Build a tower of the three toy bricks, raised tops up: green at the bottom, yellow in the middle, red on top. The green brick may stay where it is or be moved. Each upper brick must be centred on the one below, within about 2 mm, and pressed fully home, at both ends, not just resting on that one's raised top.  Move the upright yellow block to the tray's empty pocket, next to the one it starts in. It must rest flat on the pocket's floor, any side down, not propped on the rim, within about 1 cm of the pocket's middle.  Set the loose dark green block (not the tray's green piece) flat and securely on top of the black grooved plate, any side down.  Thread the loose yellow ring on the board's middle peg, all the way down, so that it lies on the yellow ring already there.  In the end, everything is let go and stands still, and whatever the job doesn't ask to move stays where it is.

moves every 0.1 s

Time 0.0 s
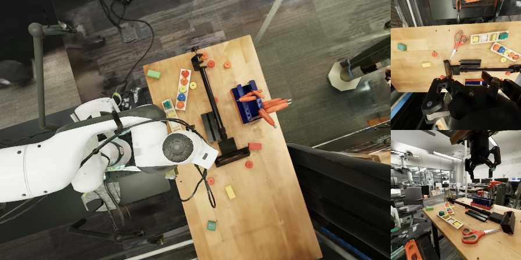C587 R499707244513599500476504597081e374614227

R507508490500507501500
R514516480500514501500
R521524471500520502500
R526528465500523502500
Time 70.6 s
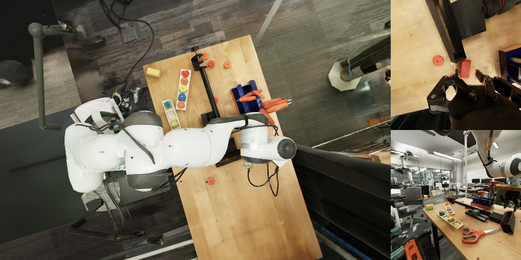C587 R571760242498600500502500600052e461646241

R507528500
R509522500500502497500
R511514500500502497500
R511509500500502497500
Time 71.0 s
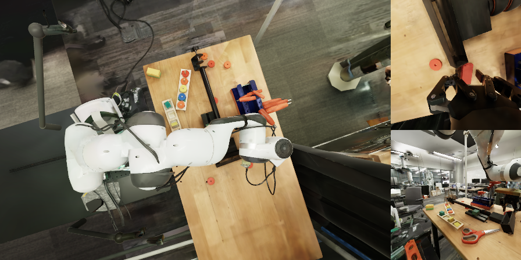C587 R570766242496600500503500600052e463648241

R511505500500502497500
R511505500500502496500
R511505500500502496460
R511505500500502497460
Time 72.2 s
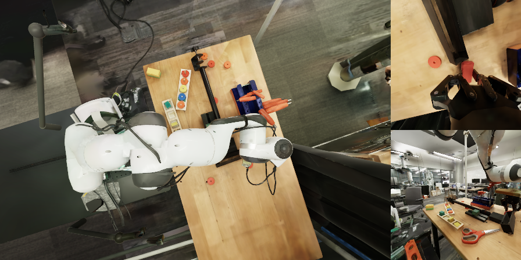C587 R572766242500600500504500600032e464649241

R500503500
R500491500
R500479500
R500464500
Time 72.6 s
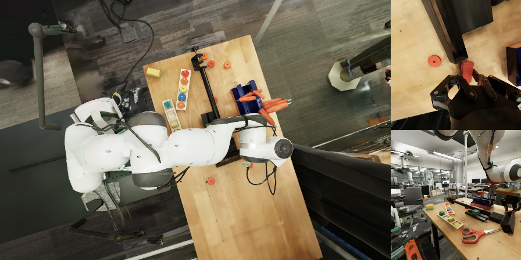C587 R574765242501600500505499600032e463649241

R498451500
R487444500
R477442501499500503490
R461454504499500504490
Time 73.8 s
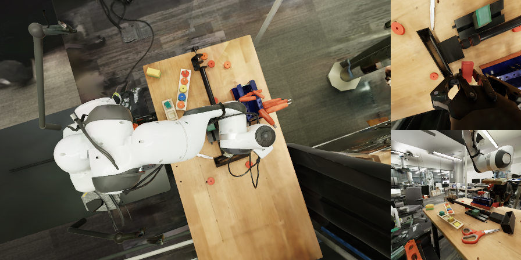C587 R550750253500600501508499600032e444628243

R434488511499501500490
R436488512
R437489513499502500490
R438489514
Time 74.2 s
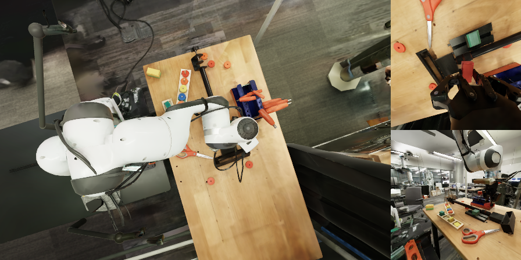C587 R536749259499600501510499599032e435622243

R438489515
R439489516499501500490
R440490517
R441490518500501499490
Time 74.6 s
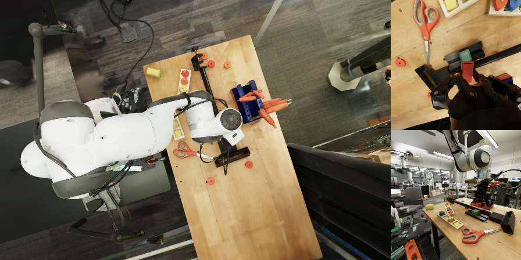C587 R524749264499600500512500599032e428618242

R442490519500501499490
R443491519499502499490
R444491519
R445491519
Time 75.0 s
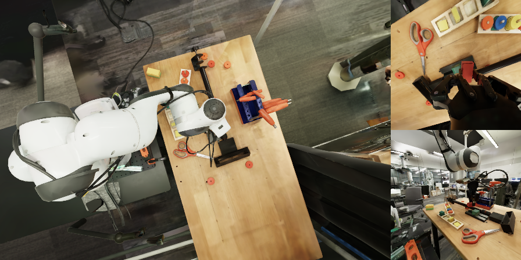C587 R510749273499600500514500599032e419615241

R446491520500501499490
R447491520
R448491520500501499490
R449492521499502499490
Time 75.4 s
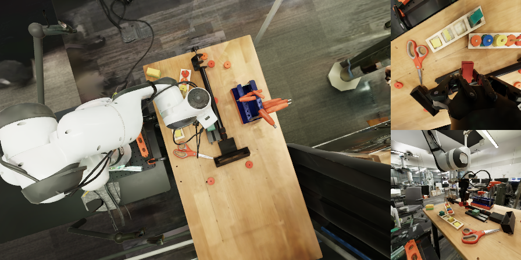C587 R498748282499600500516500599032e412613240

R450492521
R451493521
R452493521499501499490
R454494522
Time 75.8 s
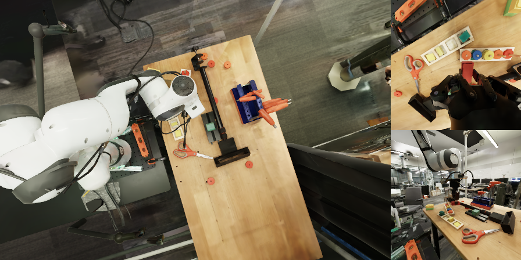C587 R486748292498600500517500599032e406612240

R455494522500502499490
R456494523
R456494524
R457494525500502499490
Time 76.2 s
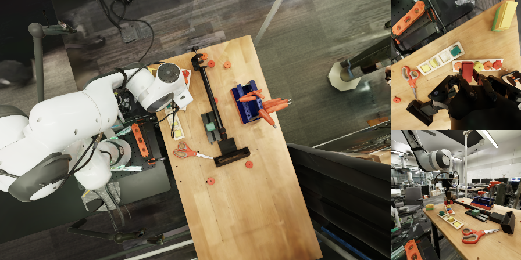C587 R476748300499600499518501598032e403612240

R457494526
R458495527501503499490
R459495527
R461495526500503500490
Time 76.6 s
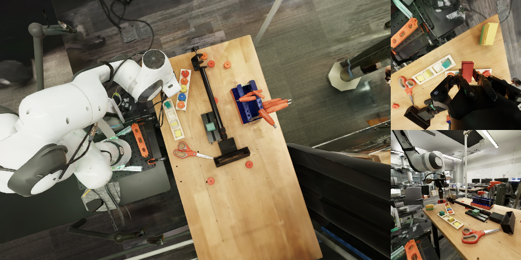C587 R464747312500600500520500598032e400611242

R462495526
R464495528500503500490
R466495531
R469496531
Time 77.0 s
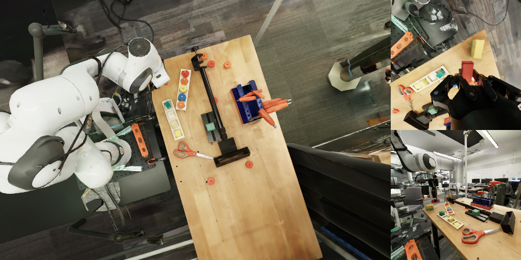C587 R454746322501600500522499598032e399612243

R474497528500502501490
R478499523
R486499513
R489500509
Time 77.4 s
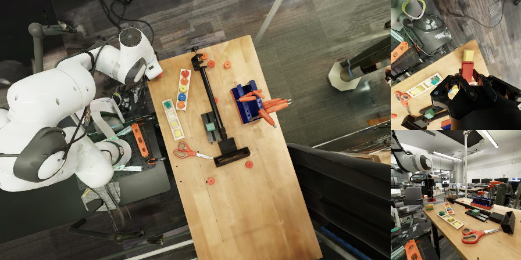C587 R448746330501600502523498597032e399612246

R491499507498501501490
R490499507
R490498506
R491498504
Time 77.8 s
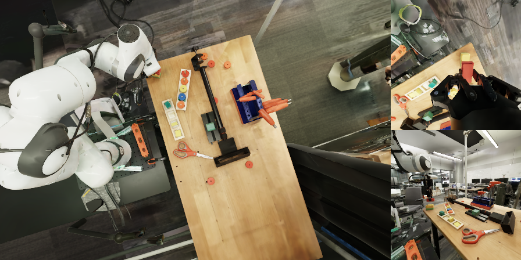C587 R446746334500600502524498597032e400612248

R493498503
R493498502
R493498501
R495498498497500500490
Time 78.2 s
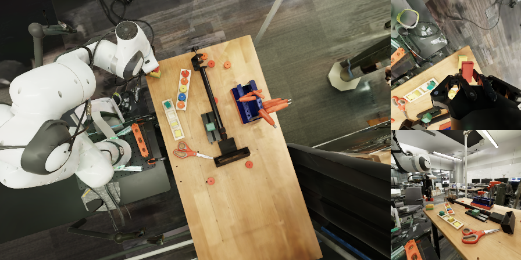C587 R444747337500600503525498597032e401613249

R497498496497500500490
R499498494497500500490
R499497493497500500490
R499497492497499500490
R499497492497499500490
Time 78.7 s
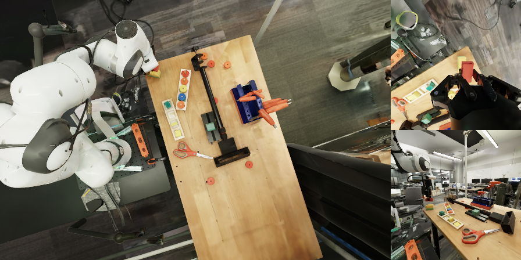C587 R443747337500600502525498597032e401613249

R499497492497499500490
R499497493
R500497495
R500497496
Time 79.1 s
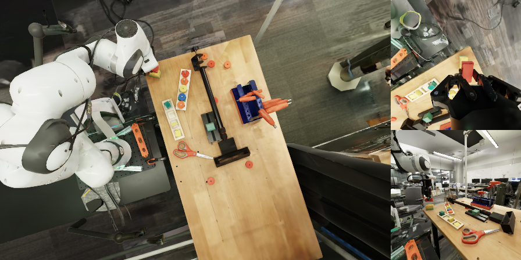C587 R443747336499600500525500597032e401613249

R500497498
R500498498
hold
hold
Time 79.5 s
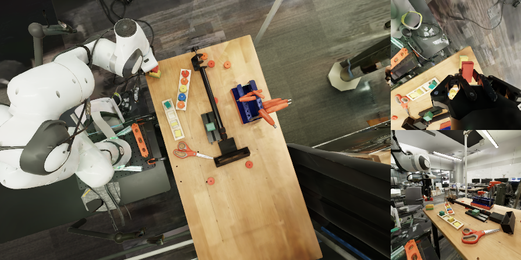C587 R443746336500600500524500597032e400612248

hold
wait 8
R500508502
R499514502
R499519503
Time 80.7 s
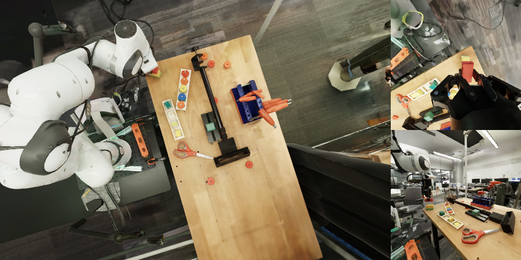C587 R443747334500600499524501597032e400612248

R499522505
R499522506
R500517507
R500515507
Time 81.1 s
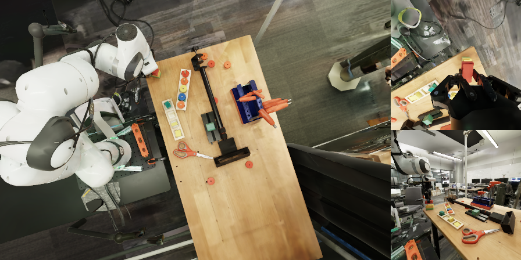C587 R442751334500600499524501597032e403613251

R501514507
R501514507
R501515507
R501515506
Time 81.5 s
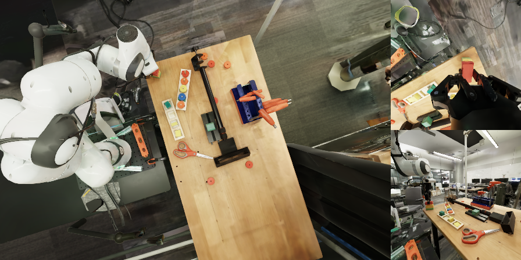C587 R442753334500600499524501597032e404614252

R502512506
R502509506
R502507506
R502506506
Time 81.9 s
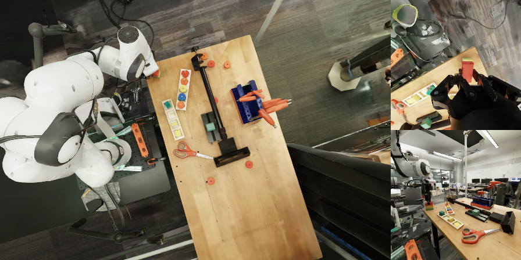C587 R442755334500600499524501597032e405614253

R501505507
R501505505
R501504504
R501502503
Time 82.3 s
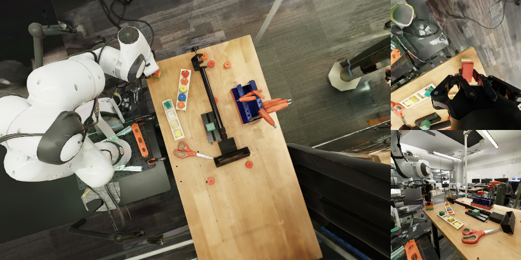C587 R442756335500600500524500597032e406614254

R501502502
hold
hold
hold
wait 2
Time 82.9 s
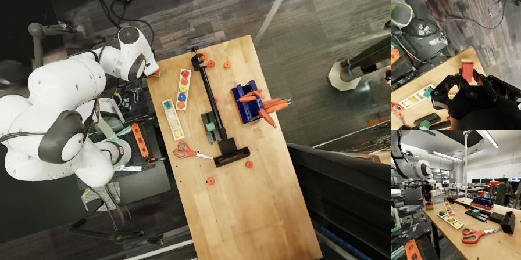C587 R443756336500600501524499597032e407615254

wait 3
R500504499
R500507499
R500507499
R500506499
R500500500
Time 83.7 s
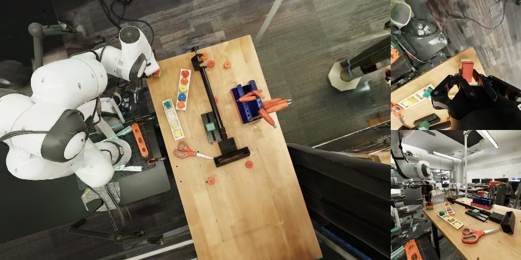C587 R443757336500600500524500597032e408615255

hold
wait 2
R500500500500500500520
R500500500500500500520
R500500500500500500520
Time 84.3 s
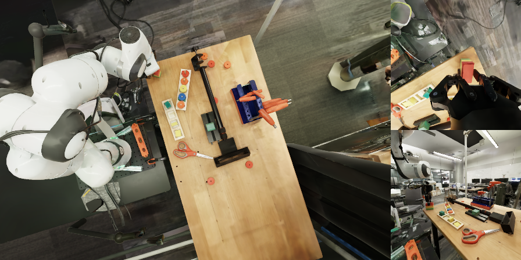C587 R443758336499600500524501597043e408615255

R501498501500500500513
R502496502501500499505
R502495502
R501495500
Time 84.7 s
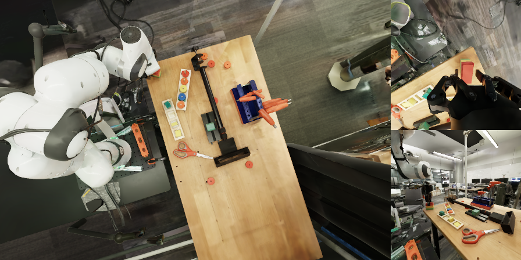C587 R443758336499600500525501597052e409615256

R500496499
R500496499
R500497498
R499498498
